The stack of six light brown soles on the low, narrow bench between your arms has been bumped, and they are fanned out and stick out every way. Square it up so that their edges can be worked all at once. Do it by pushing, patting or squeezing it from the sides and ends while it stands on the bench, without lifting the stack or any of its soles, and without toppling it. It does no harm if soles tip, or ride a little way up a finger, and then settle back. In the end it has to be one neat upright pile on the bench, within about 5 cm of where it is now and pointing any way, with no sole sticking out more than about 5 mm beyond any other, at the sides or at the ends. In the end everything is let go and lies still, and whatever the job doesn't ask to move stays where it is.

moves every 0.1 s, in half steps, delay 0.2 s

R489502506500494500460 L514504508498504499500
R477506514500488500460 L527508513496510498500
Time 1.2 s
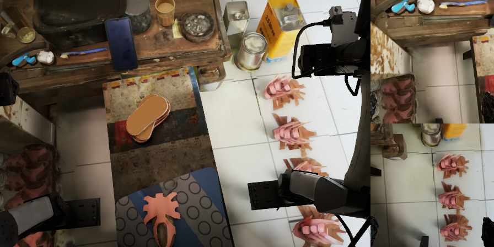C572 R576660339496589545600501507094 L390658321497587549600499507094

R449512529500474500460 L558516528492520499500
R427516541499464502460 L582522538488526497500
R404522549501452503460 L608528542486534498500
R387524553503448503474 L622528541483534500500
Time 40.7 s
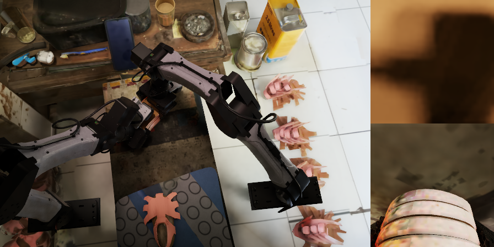C572 R470734334477593472577499436070 L460734319528590534579499439067

R501498498498500499495 L503498503501498498492
R501498498498500499506 L504498502501498498495
L503496503501498498495
L501498503501498498506
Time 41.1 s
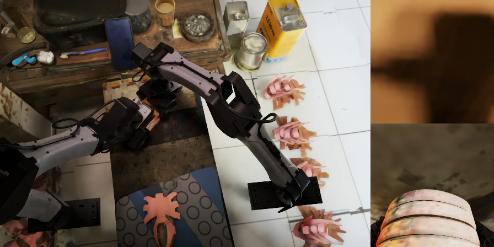C572 R470734334477593472577499436070 L460734319528590534579499439065

hold
hold
hold
hold
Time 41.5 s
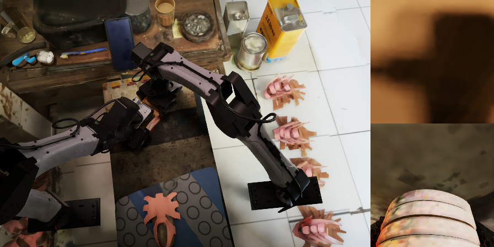C572 R470734334477593472577499436070 L460734319528590534579499439065

hold
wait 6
R499498497500500500525 L502498501500500500529
R499500497500500500525 L502498501500500500529
R500500500500500500515 L500500500500500500516
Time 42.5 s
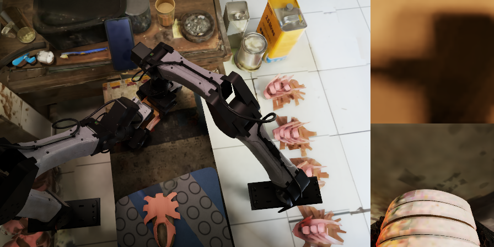C572 R470734334478593471577499436075 L460734319528589535579499439071

hold
L497502497
L497502497
L497502497
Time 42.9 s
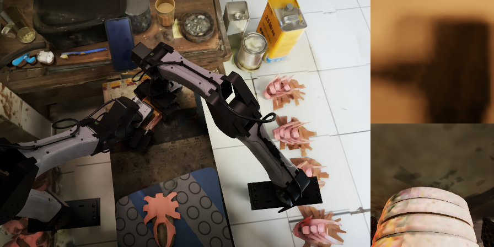C572 R470734334478593470577498436094 L460733320529589536580498440093

L497502497
R508500518502504501500 L490492487
R517500533502508501500 L484482481
R529500546502512501500 L477466471
R539502557502516501500 L474454468501502503500
R541464569508518507500 L471442465502502501500
R535428573514518512500 L465438460502502501500
R537412558516516513500 L462440454501502503500
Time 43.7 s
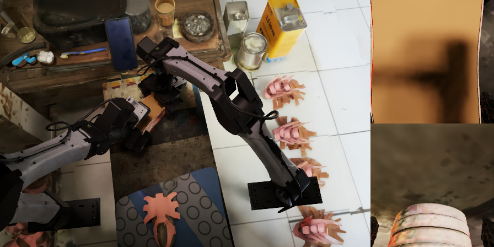C572 R474733339476593472574499432094 L459727318530587538580498440093

R538400544518514514500 L461444454499502502500
R536392528518510514500 L465460458498502504500
R534400516516508513500 L469472464
R519442506510504506500 L482488475496502505500
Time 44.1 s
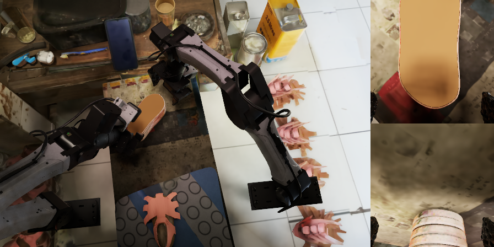C572 R480726347471593477568503426094 L455715314534584543580499440093

R510478496504500502500 L491496490496502505500
R505494493 L497498497
R506496496
R508496497 L500496500
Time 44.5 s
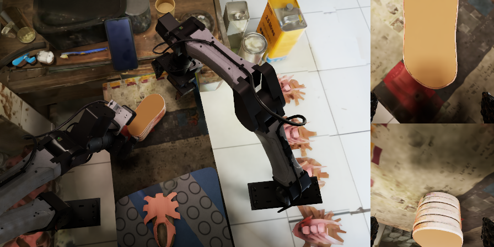C572 R483719349467593482566508425094 L453712311533585542580499440093

R508496497 L500496500
R508496497 L500496500
R507494499 L502494501
R504492500 L501494503
R501488503 L503492503
R501488503 L503494503
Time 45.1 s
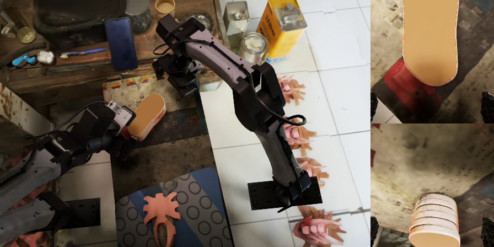C572 R483720348468593480566507425094 L452713310532585541580499440093

R500484504 L504498502
R498484506
R498488506
R498496504
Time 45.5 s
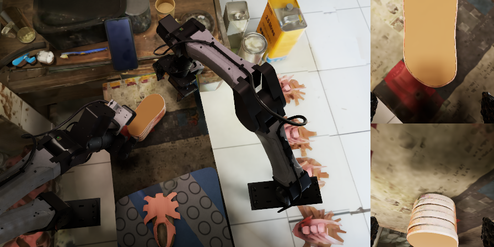C572 R484719347468593480566507425094 L452712310532585541579499439093

hold
hold
hold
hold
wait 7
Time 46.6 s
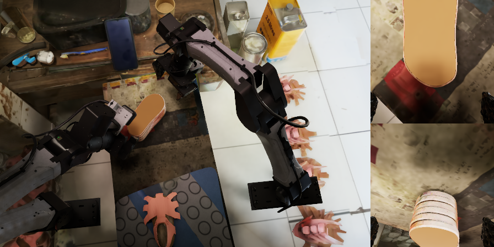C572 R483718348468593482566508425094 L452712310532585541579499439093

hold
hold
hold
hold
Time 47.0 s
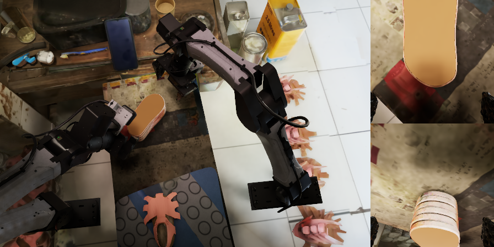C572 R483718348468593482566508425094 L452712310532585541579499439093

hold
hold
hold
hold
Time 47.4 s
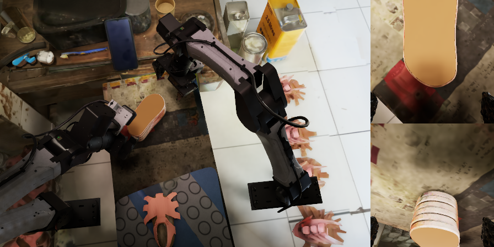C572 R483718348468593482566508425094 L452712310532585541579499439093

done
